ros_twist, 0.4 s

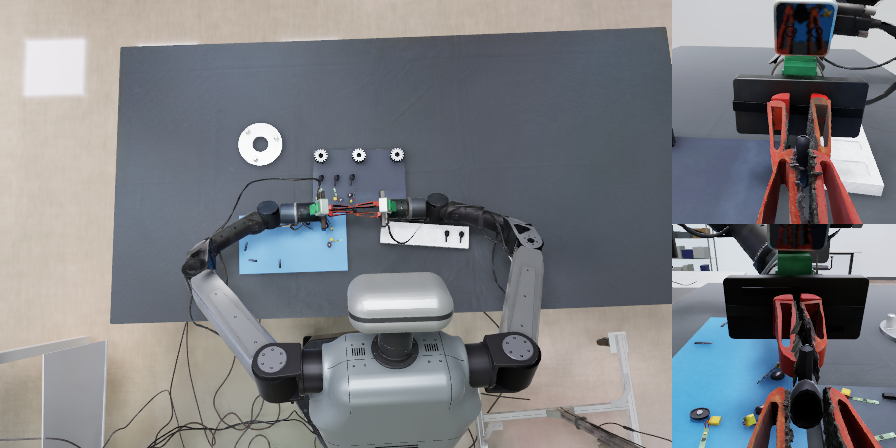R 392 39 92, 1 100 0, 100 -1 1, 13. L 392 67 106, 1 -100 -1, -100 -1 0, 5. Camera 170 116 1482, 13 -1 -99, -4 -100 0

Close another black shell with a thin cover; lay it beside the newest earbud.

right_twist: {linear: {x: 0.002, y: -0.002, z: -0.002}, angular: {x: 0.00, y: 0.00, z: 0.00}}
right_gripper: {position: 0.000}
left_twist: {linear: {x: 0.003, y: 0.004, z: -0.004}, angular: {x: 0.01, y: 0.00, z: 0.01}}
left_gripper: {position: 0.000}
